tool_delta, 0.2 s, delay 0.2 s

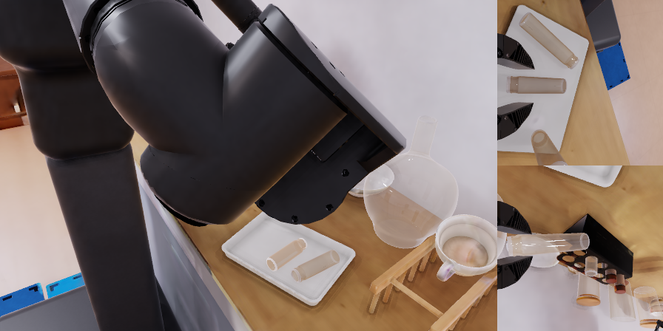R 162 421 678, 23 65 73, 17 -76 62, 29. L -158 510 1052, -56 82 -9, -15 0 99, 45. Camera 580, 0 53 85, 100 0 0

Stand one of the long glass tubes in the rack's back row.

R505573526497495415487 L500500500500500500499
